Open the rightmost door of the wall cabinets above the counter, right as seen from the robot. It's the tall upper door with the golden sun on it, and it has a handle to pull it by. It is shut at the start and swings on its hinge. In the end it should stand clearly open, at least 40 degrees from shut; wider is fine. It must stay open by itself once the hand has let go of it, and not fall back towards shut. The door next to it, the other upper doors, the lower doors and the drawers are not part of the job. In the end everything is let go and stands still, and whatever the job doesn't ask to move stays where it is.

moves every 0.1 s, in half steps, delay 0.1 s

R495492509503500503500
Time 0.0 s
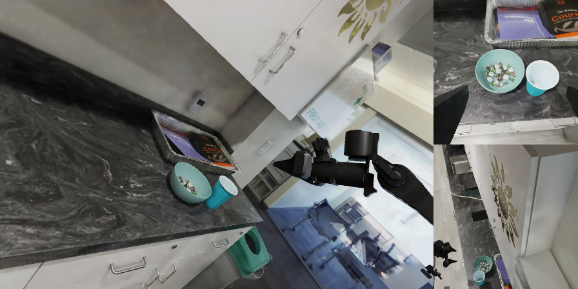C517 R583527381456565561581500559086

R493486519509500507500
R483468539517500513495
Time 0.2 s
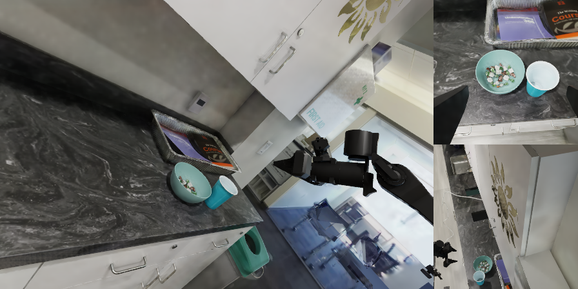C517 R582527382455564562581500559086

R476454556524498517495
R471446567531498523495
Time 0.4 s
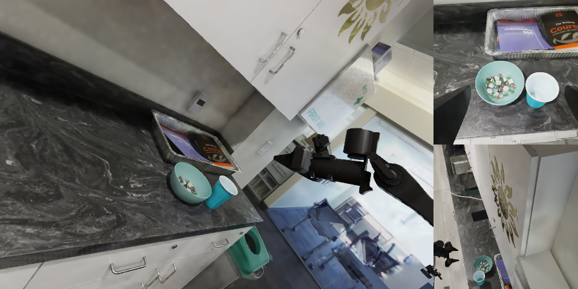C517 R580524386452558566581501559081

R471444569533498524500
R469444566533498524492
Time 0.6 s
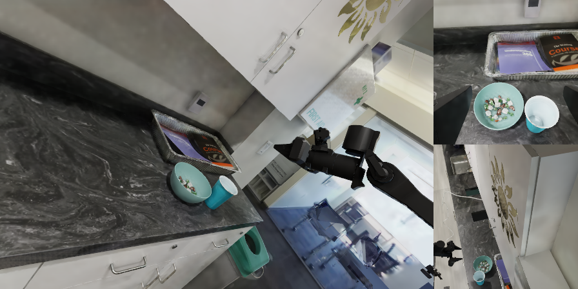C517 R577519393447546571580501559077

R470444564533498524500
R471446560532498526493
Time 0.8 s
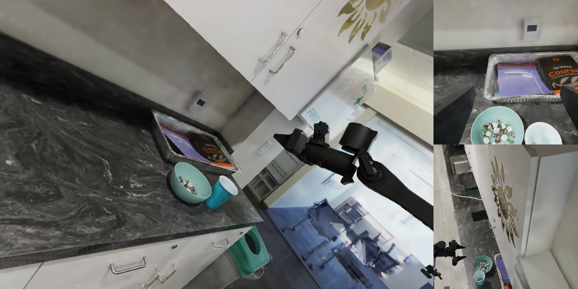C517 R573512402442530576580501560069

R469448558532498526500
R472450555533498524494
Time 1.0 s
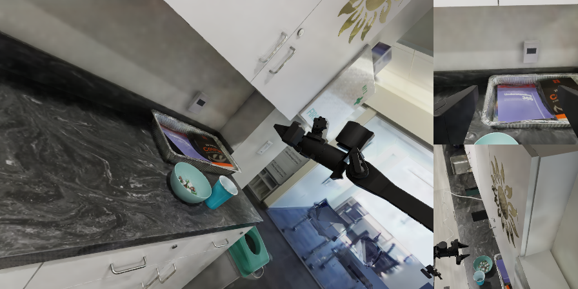C517 R569508408440516578579501561067

R472450555533498524500
R473452551532498526494
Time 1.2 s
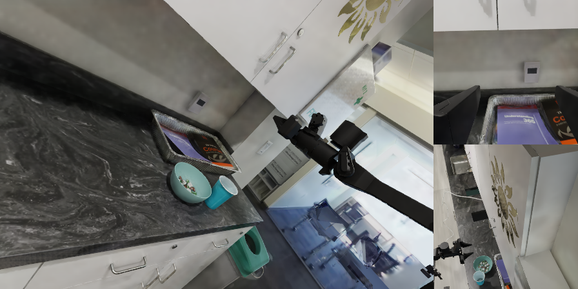C517 R567504413438506579579501562063

R472450548532498526500
R473450544532498526493
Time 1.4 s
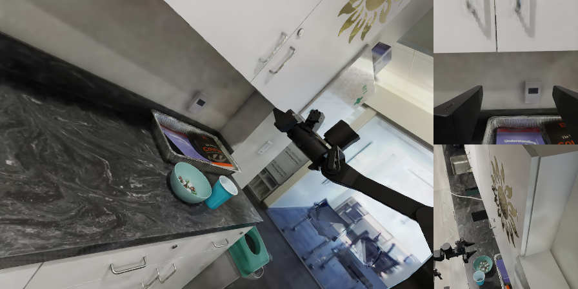C517 R564500418438492578578501562060

R474454543533498524500
R474456541533500524494
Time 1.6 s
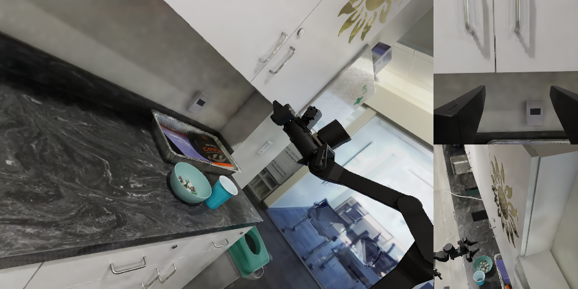C517 R561496423439478576578501563054

R475456537532500526500
R479464531529498523495
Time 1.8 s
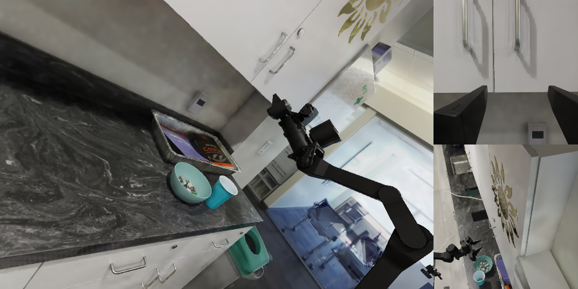C517 R558492427441464572578500563051

R483468524526498520500
R489478516518500511500
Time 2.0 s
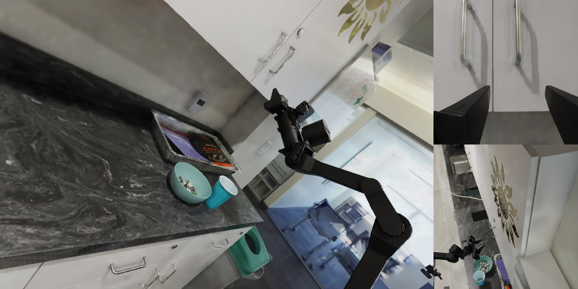C517 R556489431444453568577500564048

R493486509510500507500
R497492503
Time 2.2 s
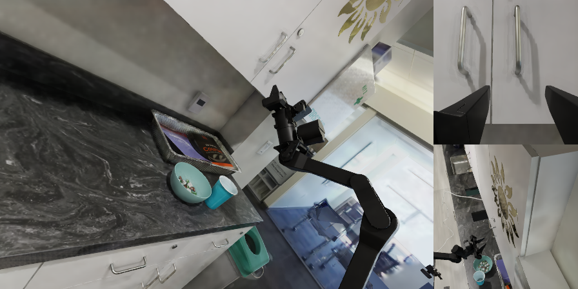C517 R554487432446447565577499564048

hold
hold
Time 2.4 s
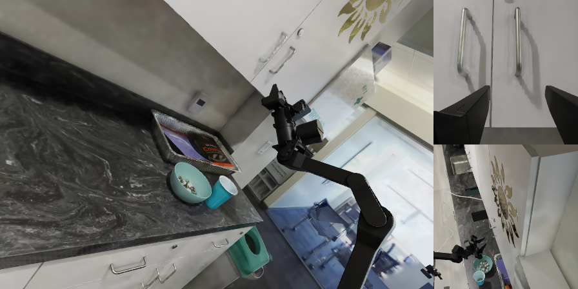C517 R554487433446446565577499564048

hold
R495488509500500500495
R491478516498500499495
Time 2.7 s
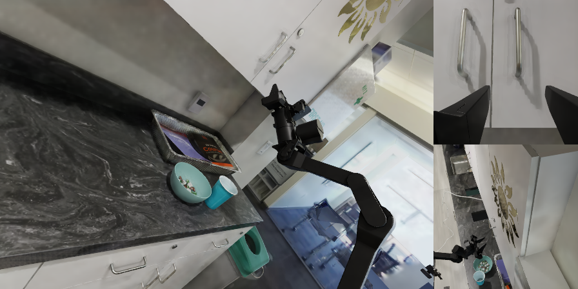C517 R554486433446446565577499564046

R481462530498498499493
R474452543496500499495
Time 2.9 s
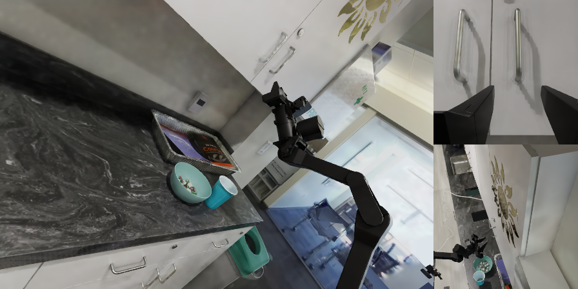C517 R553483435446447565577499564040

R470452541497500497490
R475458537
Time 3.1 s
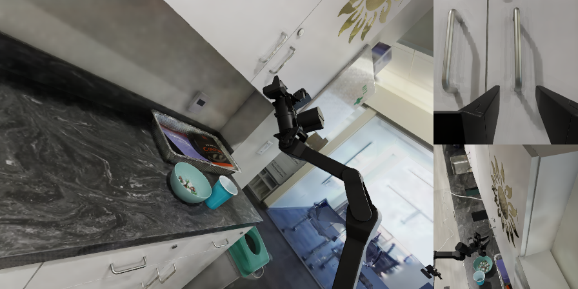C517 R549478441445448566577500564034

R480470528499498498493
R483478522
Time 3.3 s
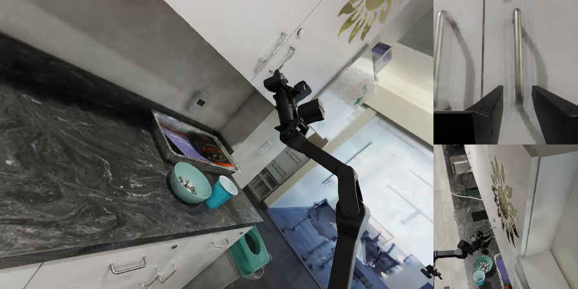C517 R547475443445449566577500564027

R490486514
R493492509498500499500
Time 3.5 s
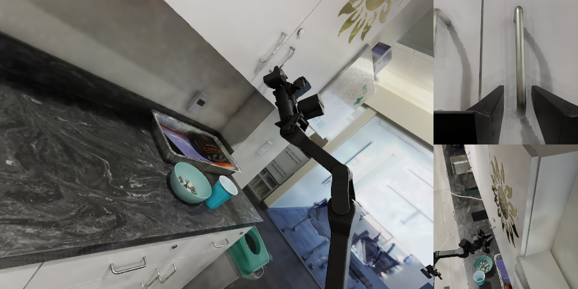C517 R545474445444450566576499565025

R499496504498502499483
R500498500500500500483
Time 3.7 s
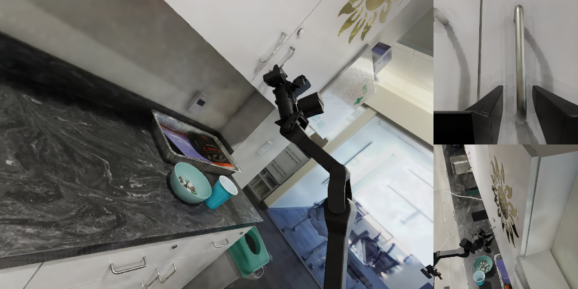C517 R545473446444450566576500565020

R501500498500500500485
R501498496500500500495
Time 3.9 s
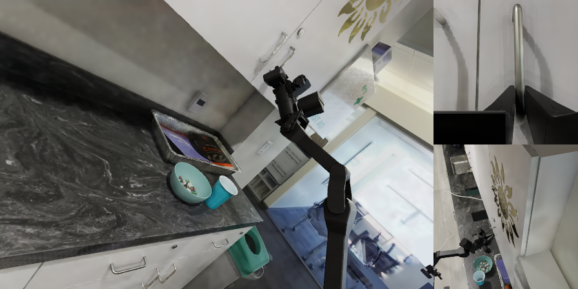C517 R545473446444450566576500565006

R503498497500502500495
R503500497500500500495
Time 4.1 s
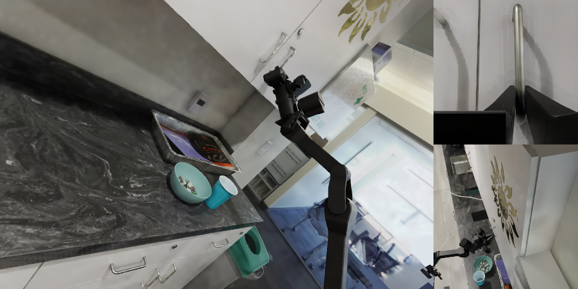C517 R545473446444450566576500564006

hold
hold
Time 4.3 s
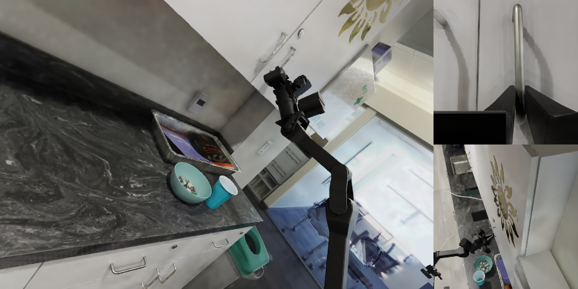C517 R546473446444450566577500564006

hold
hold
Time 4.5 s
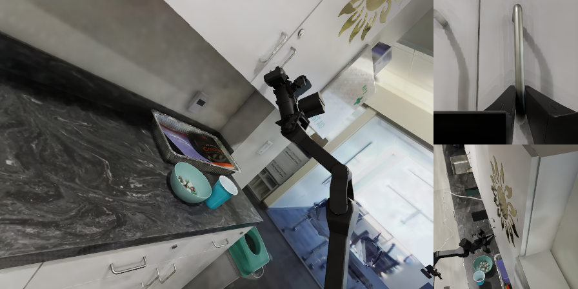C517 R546473446444450566577500564006

R504500495
R511498489
R517502484
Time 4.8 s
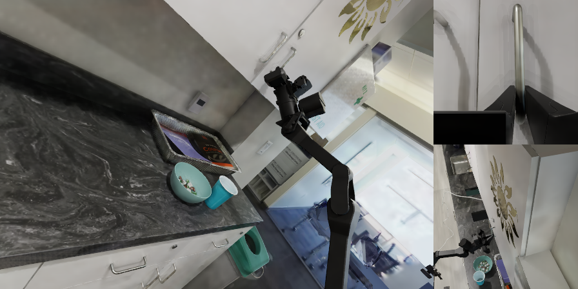C517 R546473445444450566577500564006

R522502481
R522500479
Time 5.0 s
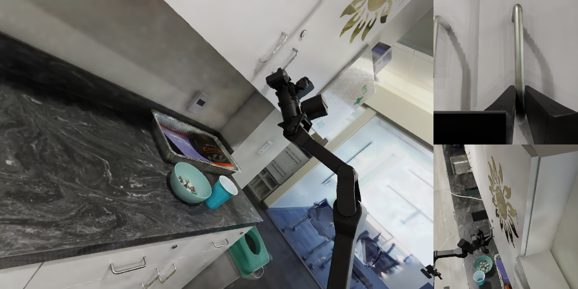C517 R548473443444450566577500564006

R522502479
R522500479
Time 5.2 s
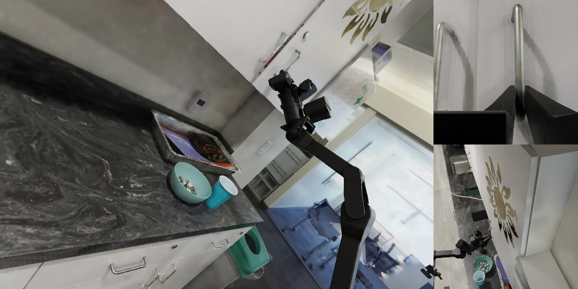C517 R550473441444450566576500565006

R522500479
R522500479
